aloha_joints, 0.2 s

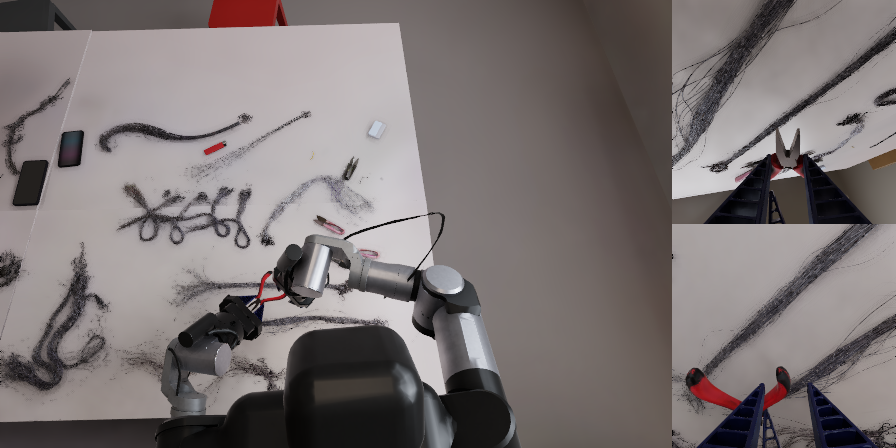R joints -70 -18 64 -79 -62 70 30, 358 107 92, 10 27 -96, -73 -63 -26, 37. L joints 10 20 -3 -125 33 66 -45, 348 185 80, 54 -29 -79, 73 62 27, 28. Camera 46 -11 1259, 39 -2 -92, -9 -100 -1
[0.179, 0.353, -0.047, -2.184, 0.580, 1.143, -0.779, 0.27, -1.221, -0.310, 1.118, -1.382, -1.079, 1.214, 0.521, 0.35]

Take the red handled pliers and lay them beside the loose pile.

[0.198, 0.389, -0.004, -2.182, 0.650, 1.133, -0.750, 0.20, -1.228, -0.366, 1.078, -1.431, -1.099, 1.259, 0.603, 0.37]
